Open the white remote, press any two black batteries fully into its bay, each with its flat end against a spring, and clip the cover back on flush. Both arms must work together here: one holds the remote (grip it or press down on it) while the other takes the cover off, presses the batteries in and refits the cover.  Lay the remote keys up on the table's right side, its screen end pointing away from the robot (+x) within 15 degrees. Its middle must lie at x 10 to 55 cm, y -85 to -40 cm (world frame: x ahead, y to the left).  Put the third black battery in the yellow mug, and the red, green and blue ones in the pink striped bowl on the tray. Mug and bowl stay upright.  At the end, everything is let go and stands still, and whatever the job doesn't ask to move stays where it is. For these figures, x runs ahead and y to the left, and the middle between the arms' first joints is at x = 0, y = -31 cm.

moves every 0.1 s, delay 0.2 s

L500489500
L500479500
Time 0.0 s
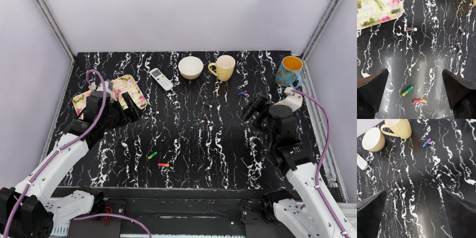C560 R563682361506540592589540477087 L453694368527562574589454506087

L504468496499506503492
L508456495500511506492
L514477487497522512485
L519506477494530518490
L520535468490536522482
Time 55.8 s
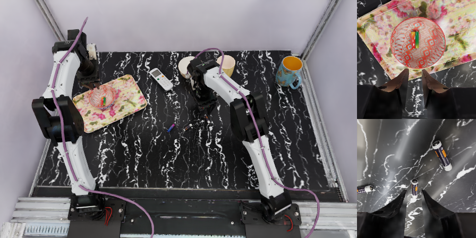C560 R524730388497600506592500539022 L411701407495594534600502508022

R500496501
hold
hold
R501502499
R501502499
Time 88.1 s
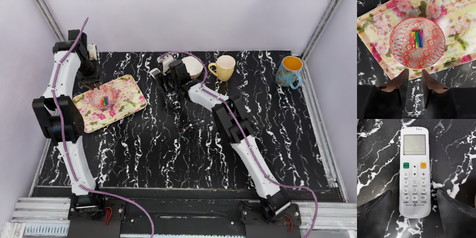C560 R480730432449551569580500560069 L411701407496594533600502508022

R501506500
R501506499
R501505499
R501502499500500499460
R501502499500500499460
R501501500500500499471
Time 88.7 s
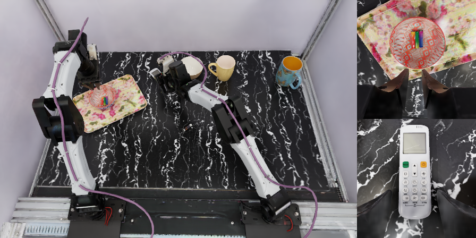C560 R480731432449552569580500560053 L411701407496594533600502508022

R501501500500500500485
R501501500499500500484
R500501499499500500484
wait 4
R501488499501500501490
R501476499502500502490
R500456499504500503490 L505497496502499496500
R500436498506500505490 L510496491503498491500
R500416496509499506490 L521493482506496481500
R501397497513499507490 L532492476510494471500
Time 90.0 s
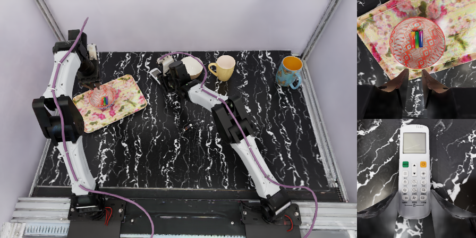C560 R480731432449552568580500560046 L412701406497594533600500509022

R502383490518494508490 L540491473512492463500
R504380481522490507490 L542489474514491458500
R510395463527481504490 L547488477514492454500
R513407452532475502490 L552488478513495452500
R516422444537470500490 L555488477509498450500
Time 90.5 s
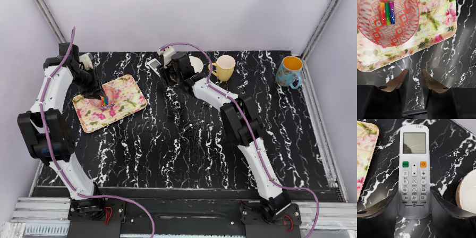C560 R482707426443544570576495565046 L423698391527587542591463518022

R517429443540468499490 L556486476507502449500
R517434444544468500490 L557484474504506449513
R516437443546467500490 L558482470501509449513
R515442442548468501490 L559480467498514451521
R514447441550468502490 L561478464495518452513
